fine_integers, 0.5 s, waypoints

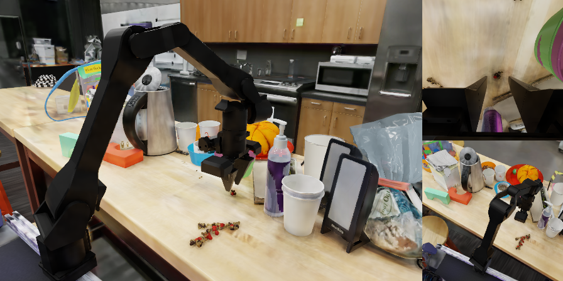R 367 -100 31, 0 1 -100, 100 -2 0, 39. Camera -166 -405 357, 78 54 -33, 57 -82 0
36731,-9991,3125,-22381,-21955,-26,3852

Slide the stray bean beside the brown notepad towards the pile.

36736,-9989,1534,-22381,-21955,-27,3353
